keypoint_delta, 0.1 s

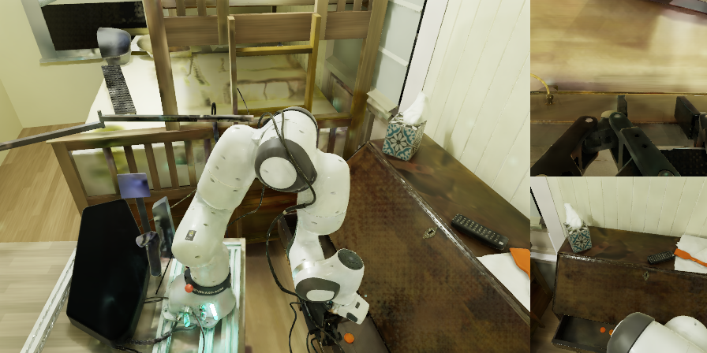R 177 1043 577, -11 99 -4, -23 1 97, 49. Camera 1015, 0 60 80, 100 0 0

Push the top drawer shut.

R530502508538503516540502507
